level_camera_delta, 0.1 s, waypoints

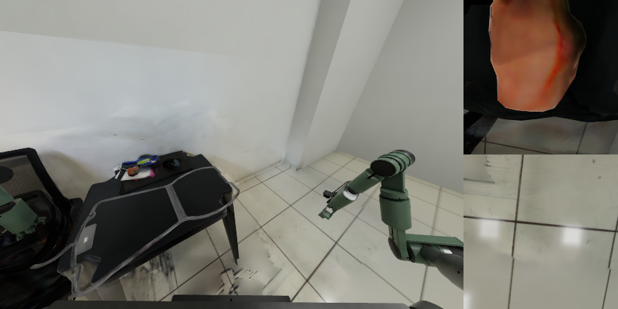R 449 541 408, -1 96 29, 75 -19 63, 75. L -807 597 300, 6 100 -7, -66 9 74, 74. Base. Camera 536, 0 50 87, 100 0 0

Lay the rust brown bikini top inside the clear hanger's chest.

R500500500 L505506503499500500501 B500500500
